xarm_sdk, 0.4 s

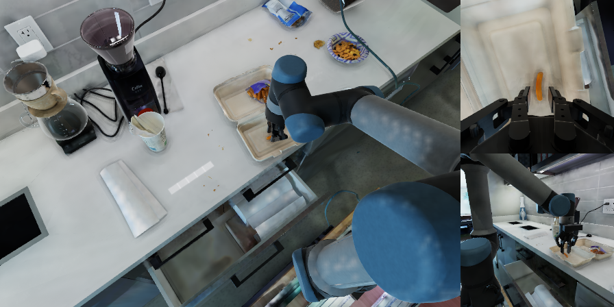R 432 -67 39, 0 0 -100, -91 42 0, 27. Camera 159 336 841, 34 -29 -90, -64 -77 0
arm.set_servo_cartesian([431.8, -67.3, 39.5, -180.0, 0.2, -115.1])
arm.set_gripper_position(270)

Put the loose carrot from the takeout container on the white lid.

arm.set_servo_cartesian([431.0, -70.7, 34.6, -180.0, 0.2, -115.1])
arm.set_gripper_position(271)
